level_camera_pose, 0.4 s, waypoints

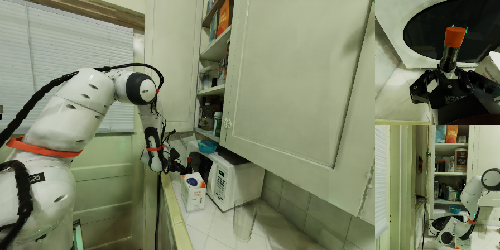R 40 431 773, 85 43 31, 35 -3 -93, 46. Camera 515, 1 13 99, 100 -7 0
R510608443585543531535497407046

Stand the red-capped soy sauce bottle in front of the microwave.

R510612444584542534537500407005
